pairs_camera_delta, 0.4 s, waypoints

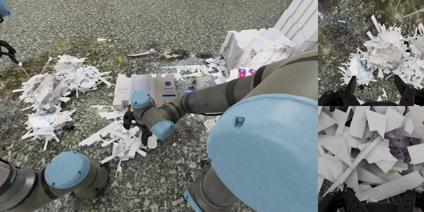R -65 150 792, 0 56 83, 5 -82 56, 88. L -686 -166 677, 0 57 82, 32 -78 54, 88. Camera 744, 0 -57 -82

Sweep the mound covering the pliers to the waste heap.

R: position x=-27 y=+6 z=-3 rotation rx=-0.2 ry=+2.2 rz=+2.7 | L: position x=+0 y=+0 z=+0 rotation rx=+0.0 ry=+0.1 rz=+0.1
